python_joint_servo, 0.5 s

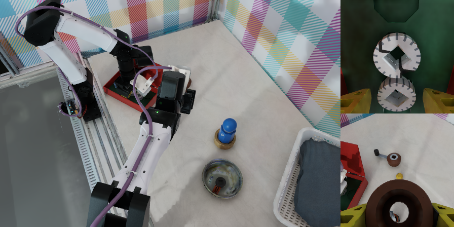R joints 50 84 64 -13 -2 0, 284 36 229, 52 66 -54, 78 -62 0, 52. L joints -14 76 37 -50 0 43, 183 263 31, 1 0 -100, -83 -55 -1, 48. Camera 46 -413 865, 23 50 -83, 91 -42 0
right.servo_j([0.874, 1.458, 1.112, -0.225, -0.033, 0.000])
right.gripper.move(0.052)
left.servo_j([-0.238, 1.320, 0.652, -0.881, -0.006, 0.758])
left.gripper.move(0.048)

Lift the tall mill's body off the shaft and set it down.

right.servo_j([0.642, 1.330, 0.986, -0.336, -0.223, -0.163])
right.gripper.move(0.045)
